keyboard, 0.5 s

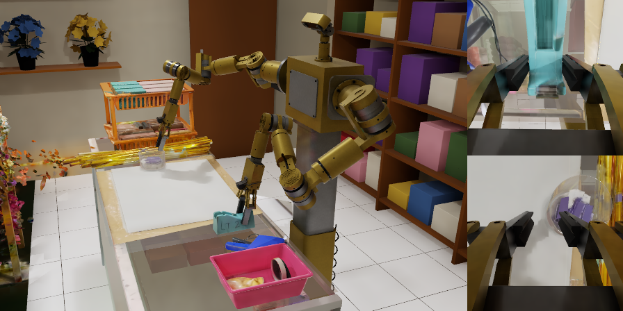R -356 747 2169, -32 94 -12, -35 0 94, 39. L 30 829 1592, -22 97 -9, -34 1 94, 46. Camera 872, 0 34 94, 100 0 0

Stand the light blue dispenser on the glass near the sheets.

R> a6 f12 w1 L> a1 s1 z30
